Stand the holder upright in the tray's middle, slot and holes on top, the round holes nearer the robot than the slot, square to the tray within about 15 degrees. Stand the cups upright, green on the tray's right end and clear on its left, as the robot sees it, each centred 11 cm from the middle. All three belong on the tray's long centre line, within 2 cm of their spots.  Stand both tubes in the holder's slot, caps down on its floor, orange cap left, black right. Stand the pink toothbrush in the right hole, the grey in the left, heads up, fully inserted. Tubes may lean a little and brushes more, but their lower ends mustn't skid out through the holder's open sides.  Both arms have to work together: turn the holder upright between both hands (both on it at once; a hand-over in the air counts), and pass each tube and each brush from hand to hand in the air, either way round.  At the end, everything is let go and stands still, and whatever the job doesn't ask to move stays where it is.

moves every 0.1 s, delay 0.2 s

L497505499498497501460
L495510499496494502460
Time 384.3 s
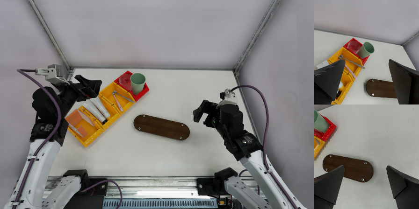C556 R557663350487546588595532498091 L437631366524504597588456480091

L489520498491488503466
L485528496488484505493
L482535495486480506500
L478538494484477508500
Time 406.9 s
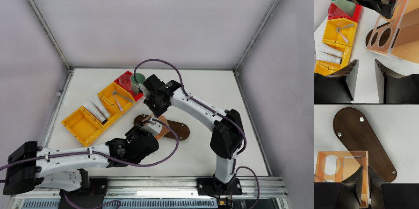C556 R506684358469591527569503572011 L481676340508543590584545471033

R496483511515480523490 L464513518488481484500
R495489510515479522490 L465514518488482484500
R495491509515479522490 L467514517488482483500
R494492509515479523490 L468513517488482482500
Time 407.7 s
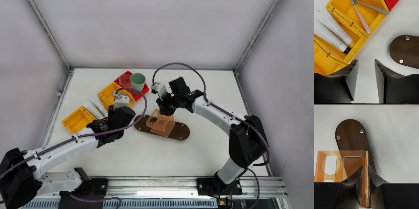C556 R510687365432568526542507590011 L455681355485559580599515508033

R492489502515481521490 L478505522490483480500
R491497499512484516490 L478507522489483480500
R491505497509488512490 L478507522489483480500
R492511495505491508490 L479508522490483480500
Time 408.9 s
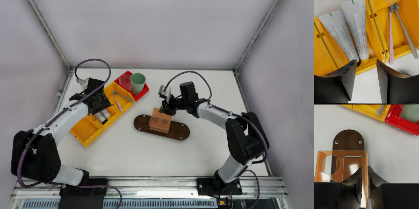C556 R508689369416549522525499597011 L433688372478578558584485552040

R499505492498498502490 L503503506498497494500
R499503495 L503503506498497494500
R500503495 L502505507497496494500
R501503496 L502505509498496494500
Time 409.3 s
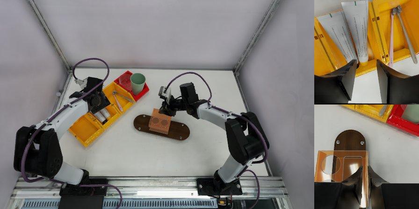C556 R507690367414547521523499597011 L433689374479580556582483555040

R501503496 L503503508498497495500
R502503497 L504501505499498495500
R502503497 L505499504499499496500
R502503497 L505498504500499496500
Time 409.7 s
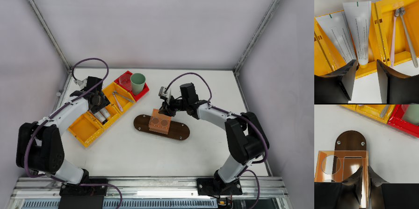C556 R507690367414547521523499597011 L432691375479581555580482557040

R501503497 L504498504500499497500
R501503497 L504498503500499497500
R502503497 L503498503
R502503497 L502500501
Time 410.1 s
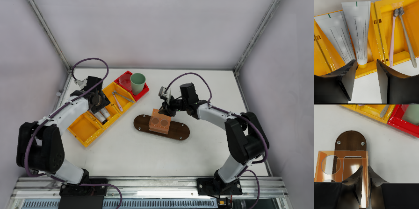C556 R507690367414547521523499597011 L433690376480581555579480558040

R502503497
R501503497 L500502498
R502503497 L500502498
R502503497
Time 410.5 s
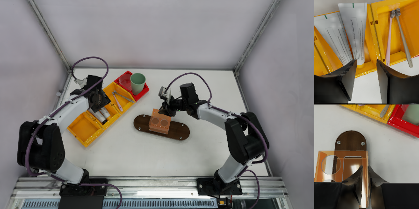C556 R507690367414547521523499597011 L434690376481581555579479558040

R502503498
R501503498
R501503498
R501502499
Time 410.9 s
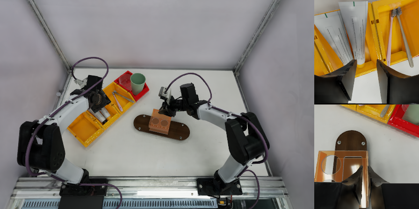C556 R507690367414547521523500597011 L434691376481582554579480558040

R502503499
R501503499
R501502499
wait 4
R501501500499500499515
R501501500499500499515
R501501500500500499514
R496493509506499502500
R496491511508499502500
R496491511508499502500
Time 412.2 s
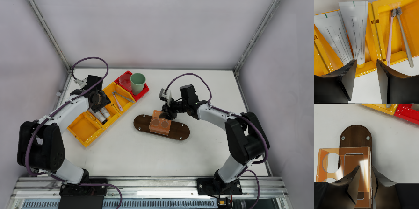C556 R509692364415551517524507597025 L434691376481582554579480558040

R496492510508499502500
R496492510507499502500
R497492509507500502500
R499484507505500501500
R502475504504500501500
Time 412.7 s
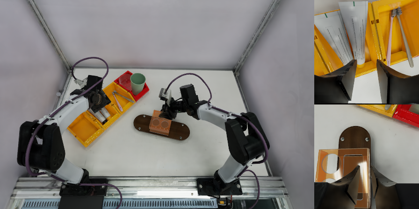C556 R508691365415549519523504597025 L434691376481582554579480558040

R505464502
R508451501
R511439499
R514434494
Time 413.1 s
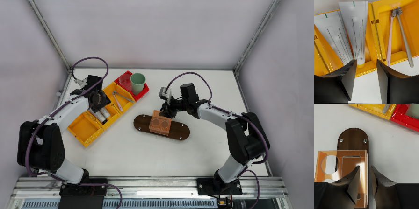C556 R509687367415549519524502597025 L434691376481582554579480558040

R511439499500502503500
R507446504499505505500
R495468515499509507500
R486485522498512509500
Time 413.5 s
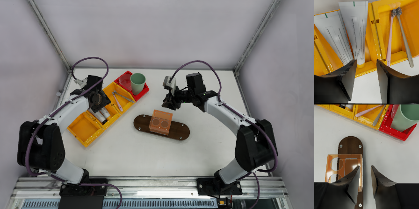C556 R512670370415546525527496596025 L434691376481582554579480558040

R480495531500515511500
R476502540501517511500
R473508541501517512500
R472508541502517512500
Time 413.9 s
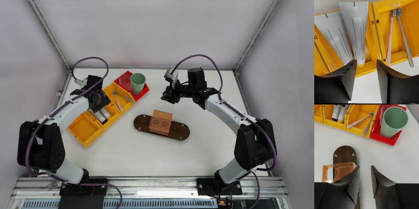C556 R509668379415539536538498592025 L433691376481582554579480558040

R473506541503518512540
R474504542504518513540
R474502542505518513540
R480494533505514511527
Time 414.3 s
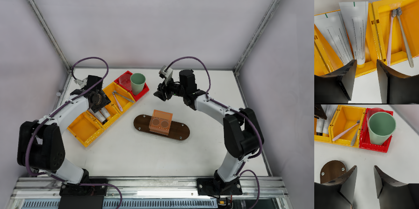C556 R501675390419533548551501586064 L433691376481582554579480558040

R481491530506512510522
R481485527507510510510
R480485526508509510500
R481491522506508509500
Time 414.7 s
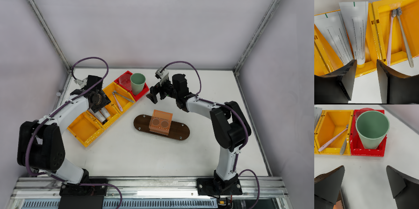C556 R497681398423528557561503580090 L433691376481582554579480558040

R483493518504507508500
R486488515504506507500
R487485513504505506500
R488484510504504506500
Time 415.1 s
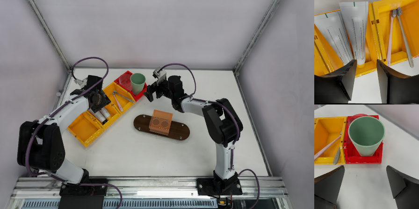C556 R493685403426524562565504576090 L433691376481582554579480558040

R487487509504503506500
R487490508503503505500
R487492508503502505500
R488490507503502505500
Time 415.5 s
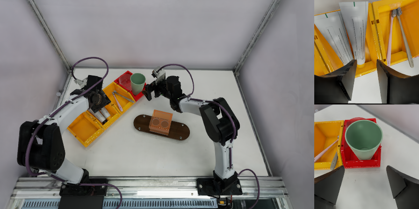C556 R492685404427522565567504574090 L433691376481582554579480558040

R490486506503502505500
R491484505503502505500
R491483504503501504500
R491483504503501504500
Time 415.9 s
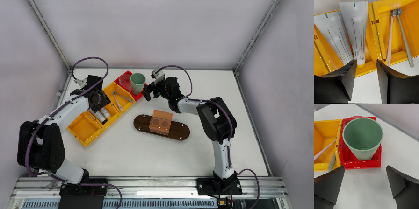C556 R491687405428522565568504574090 L433691376481582554579480558040

R491484503502501504500
R493487502502501503500
R496493501
R499497501
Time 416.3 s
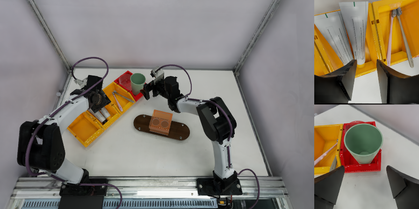C556 R489683406427518566568504573090 L433691376481582554579480558040

R501499501
hold
hold
hold
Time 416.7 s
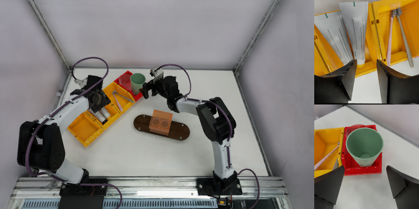C556 R489683406428517567568504573090 L433691376481582555579480558040

R496503504500503501500
R491505507500506501500
R483509511500510502500
R479514513499513501500
R479514516499513501500
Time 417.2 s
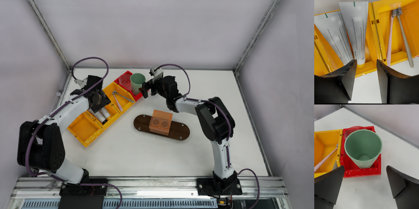C556 R487683408430516570571505570090 L433691376481582554579480558040

R484512518499512501500
R493508516499509501500
R498507515499507500500
R498508512498504499500
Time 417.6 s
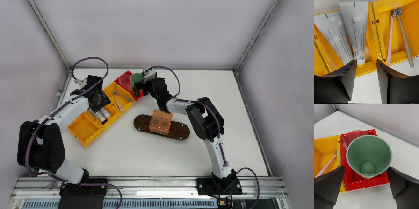C556 R479686412437514576577505563090 L433691376481582554579480558040

R496509510498503499500
R496512507497502498500
R497515505496501497500
R496515504496500497500
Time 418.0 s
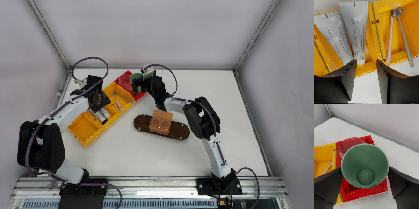C556 R478685417440512579580506560090 L433691376481582554579480558040

R495514504496500497500
R495514504496500497500
R497514502496500497500
R499514499496500497500
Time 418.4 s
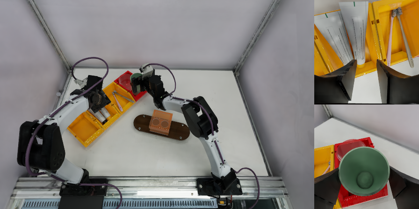C556 R476685419440512579580506560090 L433691376481582554579480558040

R500513497496500497500
R500512497497500497500
R500512497497500498500
R500512497497500498500
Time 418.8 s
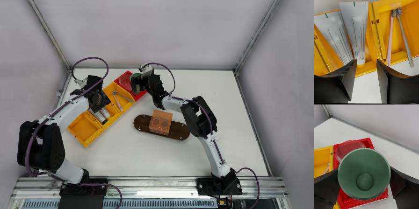C556 R476686419440512579580506560090 L433691376481582554579480558040

R500512498497500498500
R501510498497500498500
R501508499
R501503499
hold
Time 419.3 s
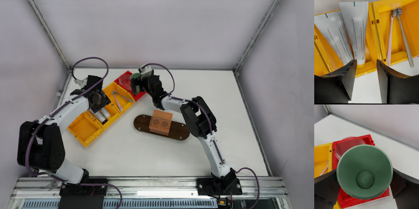C556 R476689419440516579580506560090 L433691376481582554579480558040

hold
hold
R500499500500500500480 L499509499499500500500
R500499500500500500480 L499518498498499501500
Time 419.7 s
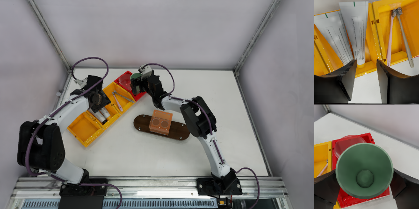C556 R476689419440516579580506560090 L433691376481582554579480558040

R500499500500500500486 L499527498498498502500
R500500500500500500486 L499530499498498502500
R502488499500500500486 L498525501
R503477498 L500518504
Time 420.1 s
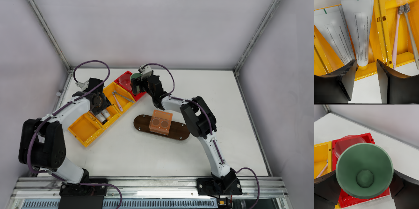C556 R476689419440516579580506560085 L433698374479584551579483560040

R505462497 L501514505503499500500
R507448496 L500518502
R507445496 L500516500
R507431497503500502490 L500515499
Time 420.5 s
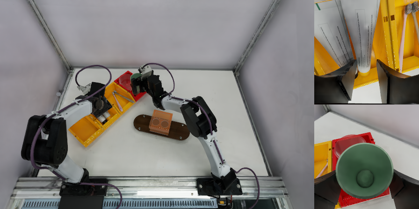C556 R476689418441520578580506559085 L433703375479582553578482560040

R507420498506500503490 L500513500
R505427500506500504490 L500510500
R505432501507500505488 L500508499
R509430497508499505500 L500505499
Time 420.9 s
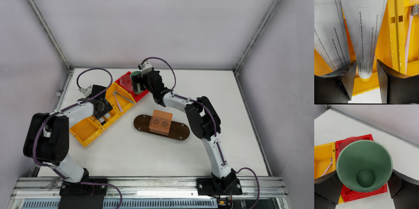C556 R478681416442524578581506559072 L433707375479582553578482560040

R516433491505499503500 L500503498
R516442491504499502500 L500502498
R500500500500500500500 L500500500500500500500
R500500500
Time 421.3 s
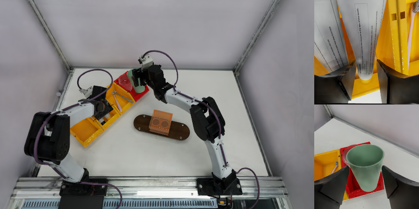C556 R479668415441520578581506559071 L433708375479582553578482560040

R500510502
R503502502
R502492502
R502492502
